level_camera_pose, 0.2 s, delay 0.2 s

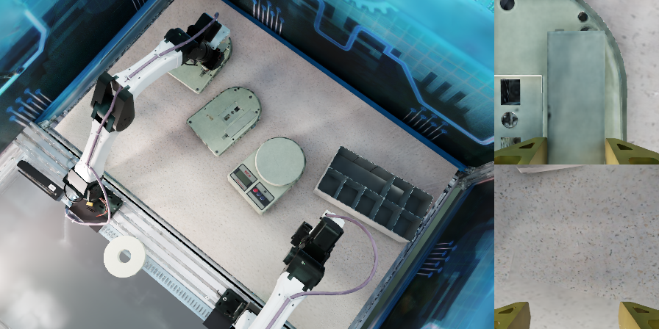R 181 1129 53, 25 91 32, 79 0 -62, 43. L -110 1212 626, 24 91 34, 80 1 -60, 28. Camera 1281, 0 98 22, 100 0 0
R545782263525591532579500438043 L473803407524591534580501440028

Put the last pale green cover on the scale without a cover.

R545782263525591532579500438044 L472805406523592532580501440025
